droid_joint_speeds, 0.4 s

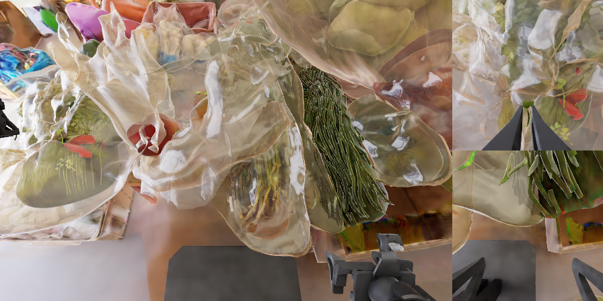R joints 53 8 -6 -129 -11 -1 39, 236 -249 35, 60 0 -80, 0 -100 0, 100. L joints 9 -75 -21 104 78 39 -61, 478 508 167, 32 13 -94, 35 -94 -1, 10. Torso joints 39. Base. Camera 219 26 533, 50 0 -87, 0 -100 0

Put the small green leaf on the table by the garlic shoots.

[0.00, 0.00, 0.00, 0.00, 0.00, 0.00, 0.00, 0.01, 0.52, 0.33, -0.39, 0.23, -0.52, 0.11, -0.37, 0.91, 0.000, 0.000, 0.000, 0.002]
